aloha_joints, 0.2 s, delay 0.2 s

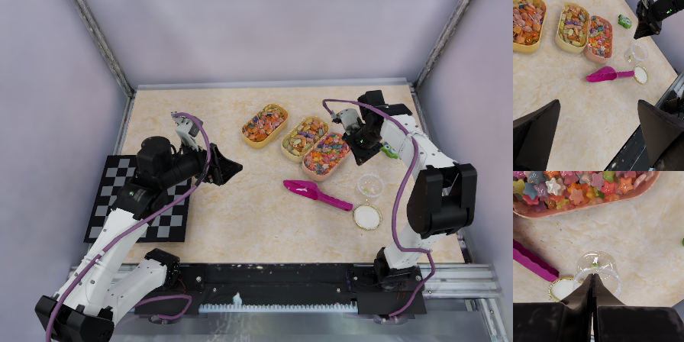R joints 7 96 78 -57 -5 -27, 332 -260 118, 24 13 -96, 58 -82 3, 0. L joints -21 48 47 -18 27 -20, 240 125 273, 63 -72 -29, -57 -68 47, 86. Camera -171 20 953, 49 3 -87, 1 -100 -4
[-0.361, 0.840, 0.826, -0.313, 0.470, -0.352, 1.00, 0.130, 1.670, 1.356, -0.992, -0.083, -0.472, 0.00]

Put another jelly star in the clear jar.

[-0.361, 0.840, 0.826, -0.313, 0.470, -0.352, 1.00, 0.218, 1.811, 1.580, -1.152, -0.123, -0.745, 0.30]
